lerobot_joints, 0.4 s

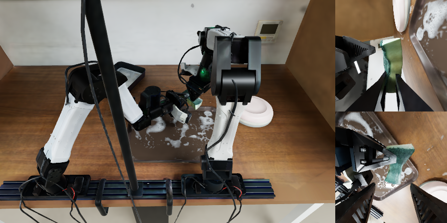R joints -1 97 79 -70 -8 -47, 319 -229 150, 4 14 -99, 74 -67 -6, 72. L joints -51 130 57 69 3 100, 352 -185 110, 60 -80 -9, 6 15 -99, 17. Camera -318 -102 693, 71 -1 -71, -1 -100 0
{"right_j1.pos": -1.1, "right_j2.pos": 96.9, "right_j3.pos": 79.2, "right_j4.pos": -70.1, "right_j5.pos": -7.7, "right_j6.pos": -47.0, "right_grip.pos": 76, "left_j1.pos": -50.9, "left_j2.pos": 129.8, "left_j3.pos": 56.8, "left_j4.pos": 68.6, "left_j5.pos": 3.4, "left_j6.pos": 99.9, "left_grip.pos": 18}

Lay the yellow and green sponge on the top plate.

{"right_j1.pos": 0.0, "right_j2.pos": 98.0, "right_j3.pos": 71.3, "right_j4.pos": -60.4, "right_j5.pos": -7.5, "right_j6.pos": -41.3, "right_grip.pos": 72, "left_j1.pos": -50.9, "left_j2.pos": 129.8, "left_j3.pos": 56.7, "left_j4.pos": 68.7, "left_j5.pos": 3.4, "left_j6.pos": 99.8, "left_grip.pos": 0}
